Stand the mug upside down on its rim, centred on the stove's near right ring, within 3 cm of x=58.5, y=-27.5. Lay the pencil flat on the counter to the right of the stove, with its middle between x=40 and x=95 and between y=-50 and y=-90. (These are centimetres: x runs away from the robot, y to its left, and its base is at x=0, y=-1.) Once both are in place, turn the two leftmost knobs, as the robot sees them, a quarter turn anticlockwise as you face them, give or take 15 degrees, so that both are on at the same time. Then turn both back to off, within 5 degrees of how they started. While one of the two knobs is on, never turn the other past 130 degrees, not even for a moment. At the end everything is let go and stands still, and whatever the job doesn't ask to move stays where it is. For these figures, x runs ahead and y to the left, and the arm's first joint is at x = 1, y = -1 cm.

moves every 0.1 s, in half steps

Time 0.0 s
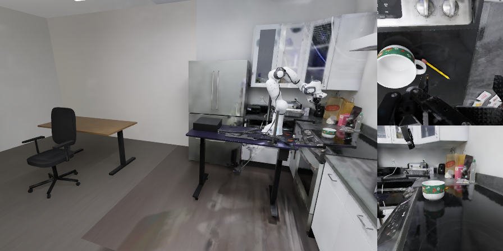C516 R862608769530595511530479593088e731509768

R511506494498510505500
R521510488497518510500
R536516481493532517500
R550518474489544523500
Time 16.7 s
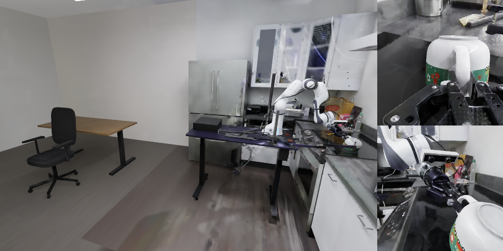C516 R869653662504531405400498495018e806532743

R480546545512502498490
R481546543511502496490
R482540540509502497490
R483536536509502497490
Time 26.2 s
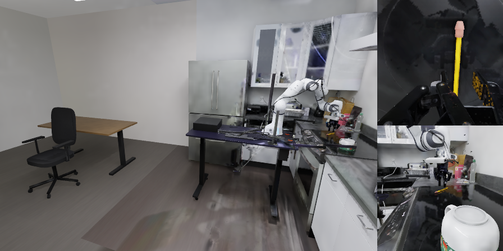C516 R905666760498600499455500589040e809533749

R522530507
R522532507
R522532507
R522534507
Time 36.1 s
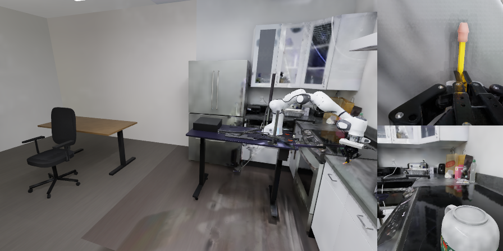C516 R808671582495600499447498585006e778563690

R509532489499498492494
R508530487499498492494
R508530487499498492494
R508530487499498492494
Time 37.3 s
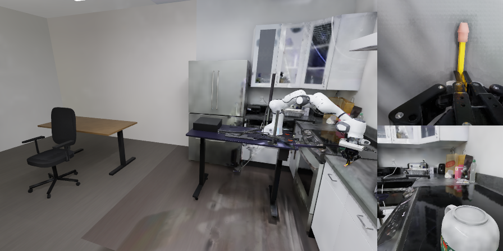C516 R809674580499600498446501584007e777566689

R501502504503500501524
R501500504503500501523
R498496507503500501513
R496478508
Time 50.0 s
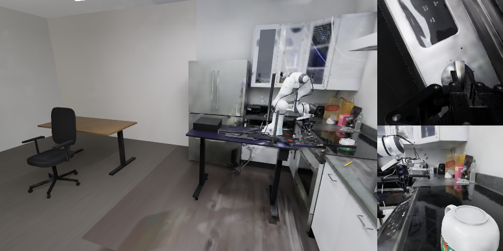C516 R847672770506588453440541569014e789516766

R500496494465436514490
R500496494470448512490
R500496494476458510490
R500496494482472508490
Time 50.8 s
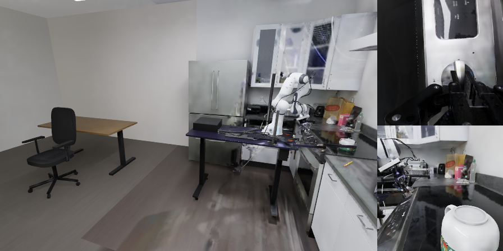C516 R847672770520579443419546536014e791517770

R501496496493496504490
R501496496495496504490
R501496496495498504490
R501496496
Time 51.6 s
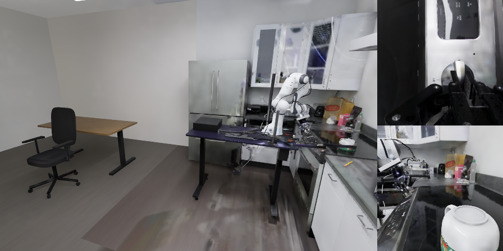C516 R847672770520578441417546532015e792518770

R501498496500502500536
R501498496500502500535
R501498497502502499525
R504498499502500499515
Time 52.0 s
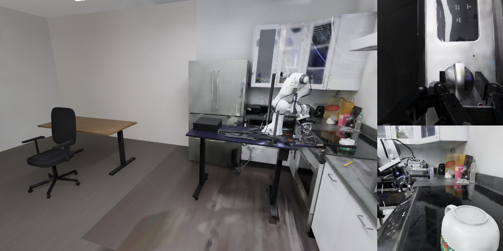C516 R847672769519578440417546533044e792518770

R503498501502500499506
hold
hold
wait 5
R491488503
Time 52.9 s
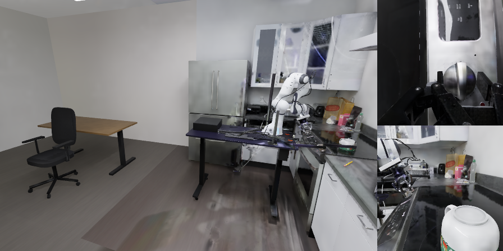C516 R847672769520578441418546533050e791517770

R485474505
R477460506506510498500
R472450505511522496500
R473450507519540493500
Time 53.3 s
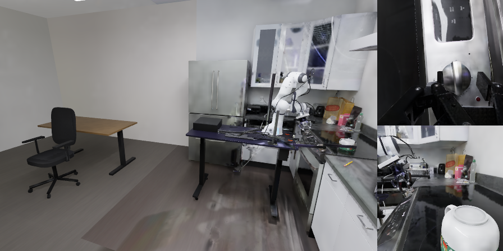C516 R845667772515580443420544541050e786515770

R478454510526552491500
R488466521531564487500
R495476529533570486500
R501488540536576488500
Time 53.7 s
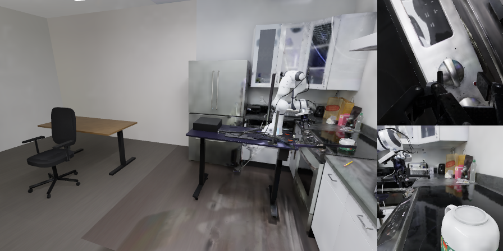C516 R844662776503589454441538571050e778511769

R507496551535580486500
R513502555535582486500
R514506559534582488500
R514508554534582488500
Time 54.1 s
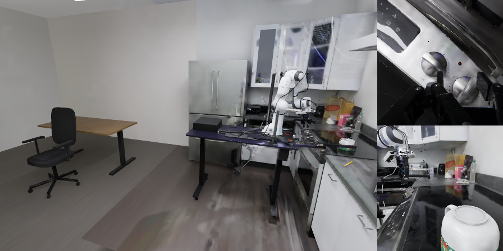C516 R846661784495597474477524594050e777511768

R512510549533580491500
R509512537531574491500
R503514527528570495500
R496520514524560496500
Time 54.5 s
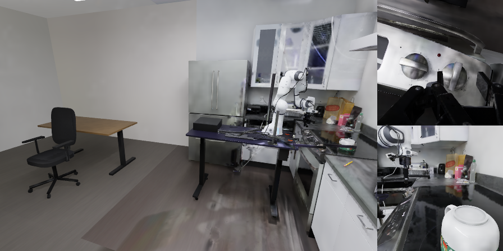C516 R850661790495600494514506599050e777511767

R492524507520552497500
R491530503515540499500
R490534501509530501500
R492540503505520502500
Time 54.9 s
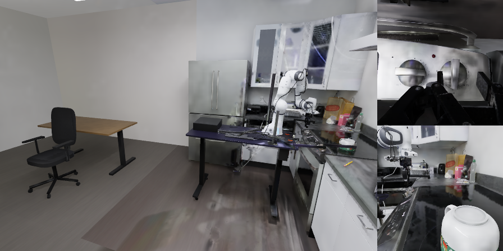C516 R851662789498600503531498595050e778511766

R496546506504512505500
R498550505502508506500
R501554502500506506500
R504554501500506506500
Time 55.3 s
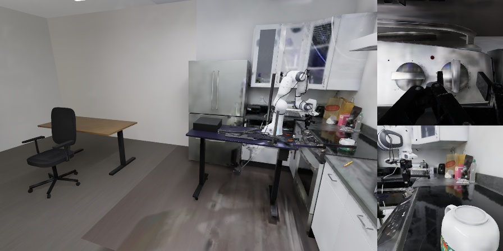C516 R852666789499600505534496594050e782512765

R506552500500504506500
R505546502498504507500
R504540505498502507500
R500532506498502507500
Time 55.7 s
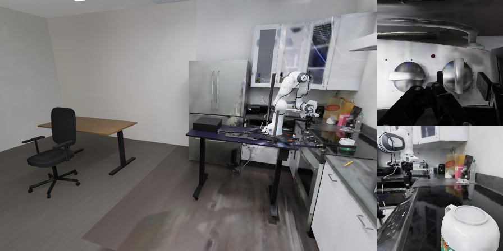C516 R853669788498600505535496594050e786514764

R498528507498502507500
R496524508498502505500
R494522506498502505500
R494522506498502505500
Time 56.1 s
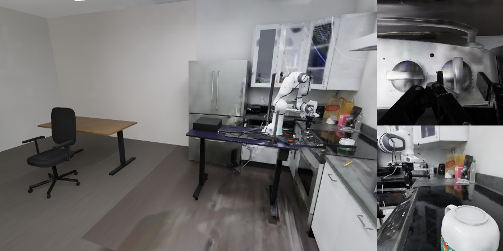C516 R854670789498600505535496594050e787515764

R493522504498502507500
R494520506498502505500
R497516503
R498510501
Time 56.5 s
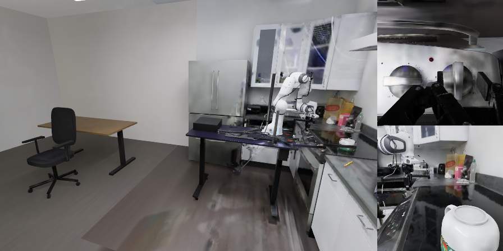C516 R853672789497600504536497593050e789516764

hold
hold
R499494498
R497494499
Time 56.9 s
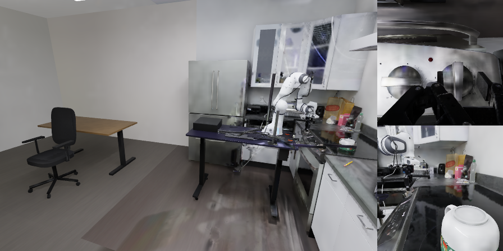C516 R853673790496600504536497593050e790516764

R497494499
R496496499
R496496499
R496496499
R497496499
R497496497
R497494497
R497496499
R497496499
hold
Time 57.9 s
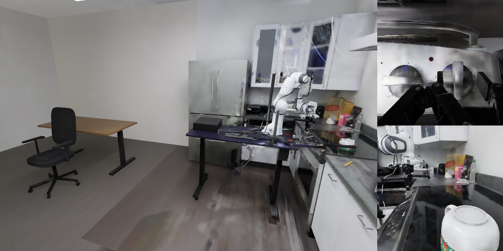C516 R853672789496600504536498593050e790516764

hold
hold
hold
hold
hold
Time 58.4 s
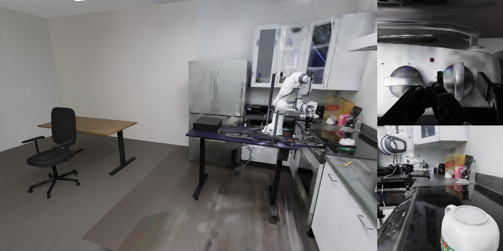C516 R853672789496600504536498593050e789516764

R501500502502500499460
R501500502502500499460
R501500502502500499460
R502500499502500499464
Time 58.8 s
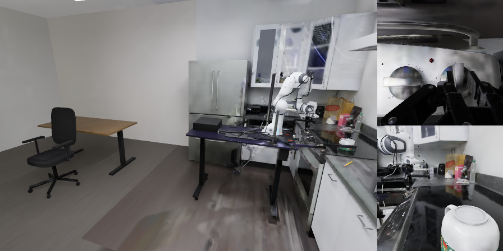C516 R853672789496600504536498593021e789516764

R502500499502500499474
R503500501502500499484
R503500501502500499486
R503500501502500499486
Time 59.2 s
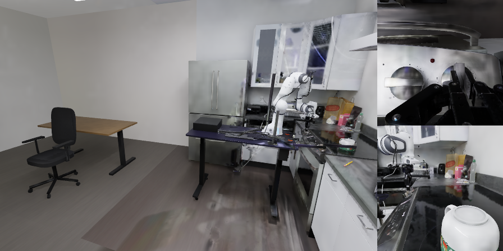C516 R852672789496600504536498593014e789516764

R503500501502500499486
hold
hold
hold
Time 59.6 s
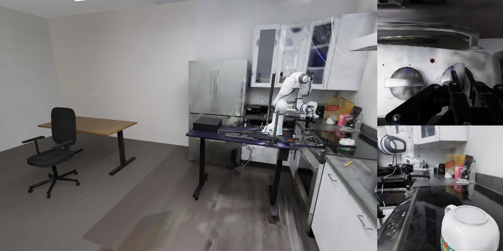C516 R852672789496600504536498593014e789516763

hold
R503500501494486502490
R503500501487474505490
R502500499477456508490
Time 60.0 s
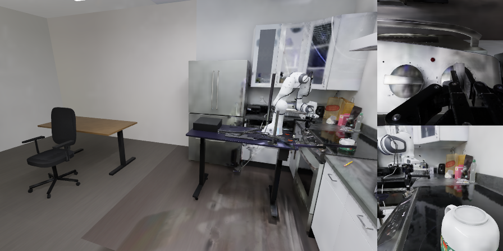C516 R852672789495600502530499596014e789516764

R502500499470444510490
R502500499466438512490
R503500497464434512490
R503500497462432513490
